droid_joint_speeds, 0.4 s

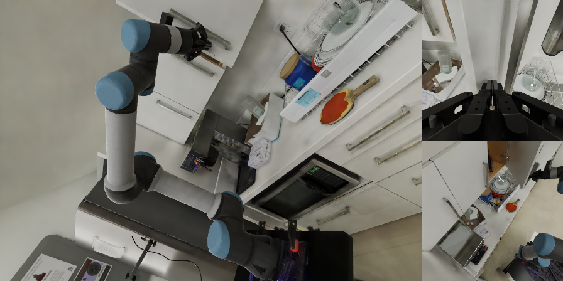R joints -241 -89 77 -87 -35 -78, 542 -286 588, 77 32 -56, 38 -92 0, 1. Camera -83 -782 539, 49 86 -15, 31 -33 -89

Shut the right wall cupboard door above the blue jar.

[0.32, -0.24, 0.53, -1.18, -0.08, 1.03, 1.00]
